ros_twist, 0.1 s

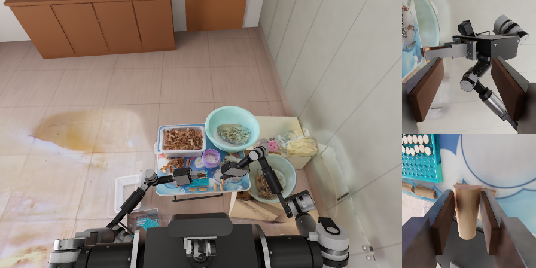R 469 -163 70, -3 47 -88, 4 -88 -48, 20. L 477 -39 124, 8 -99 11, -1 11 99, 39. Camera -91 12 1357, 57 -3 -82, -4 -100 1

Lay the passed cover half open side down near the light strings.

right_twist: {linear: {x: -0.019, y: -0.036, z: -0.039}, angular: {x: -0.55, y: -0.03, z: -0.06}}
right_gripper: {position: 0.016}
left_twist: {linear: {x: -0.007, y: 0.019, z: 0.002}, angular: {x: 0.00, y: 0.00, z: 0.00}}
left_gripper: {position: 0.040}
